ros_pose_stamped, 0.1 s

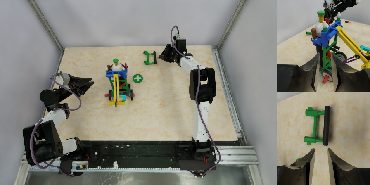R 594 -159 87, 71 46 -54, 8 -81 -58, 24. L 307 227 248, 56 -81 14, -82 -57 -1, 23. Camera -158 -46 946, 49 4 -87, 1 -100 -4
right_pose: {position: {x: 0.5936, y: -0.1591, z: 0.0867}, orientation: {x: -0.873, y: 0.084, z: -0.378, w: 0.297}}
right_gripper: {position: 0.0238}
left_pose: {position: {x: 0.3072, y: 0.2265, z: 0.2484}, orientation: {x: 0.580, y: -0.308, z: 0.670, w: 0.346}}
left_gripper: {position: 0.0226}

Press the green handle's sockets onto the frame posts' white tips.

right_pose: {position: {x: 0.6046, y: -0.1579, z: 0.0697}, orientation: {x: -0.879, y: 0.109, z: -0.364, w: 0.287}}
right_gripper: {position: 0.0233}
left_pose: {position: {x: 0.3088, y: 0.2277, z: 0.2476}, orientation: {x: 0.584, y: -0.301, z: 0.670, w: 0.345}}
left_gripper: {position: 0.0215}
